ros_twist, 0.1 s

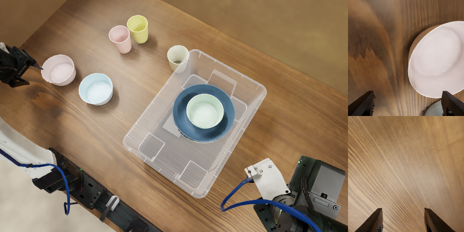R 257 -240 203, 22 -13 -97, 84 -48 25, 40. L 193 569 103, 20 -3 -98, 97 -14 20, 64. Camera 155 -39 755, 25 19 -95, 55 -83 -2

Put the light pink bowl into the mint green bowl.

right_twist: {linear: {x: 0.000, y: 0.000, z: 0.000}, angular: {x: 0.00, y: 0.00, z: 0.00}}
right_gripper: {position: 0.040}
left_twist: {linear: {x: 0.050, y: -0.002, z: -0.156}, angular: {x: 0.05, y: -0.02, z: -0.02}}
left_gripper: {position: 0.064}
